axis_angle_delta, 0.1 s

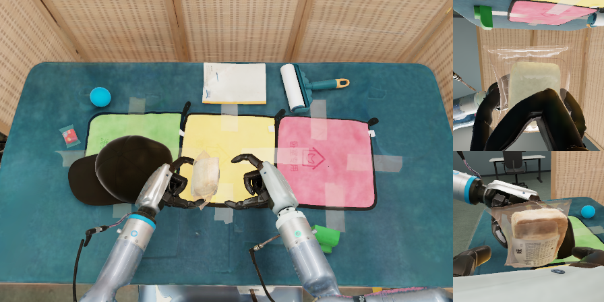R 402 -37 219, 10 97 -20, 99 -11 -5, 87, tips -17 82 130, -25 154 137, -35 86 99, -47 84 79, -64 80 73. L 409 42 182, 19 -98 -9, 98 19 -1, 78, tips 34 82 124, 50 148 131, 46 83 83, 57 81 65, 70 83 52. Camera 219 -32 851, 38 2 -93, 3 -100 -1

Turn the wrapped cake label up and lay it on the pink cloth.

right position: 0.2 1.0 -0.2; rotation: -0.87 -0.42 -0.27 0.3; gripper: 9.5; thumb: 0.0 0.0 0.0; index: 0.0 -0.1 0.0
left position: 0.1 0.1 0.0; rotation: 0.27 -0.10 0.96 0.2; gripper: 7.5; thumb: 0.0 0.0 0.0; index: 0.0 0.0 0.0
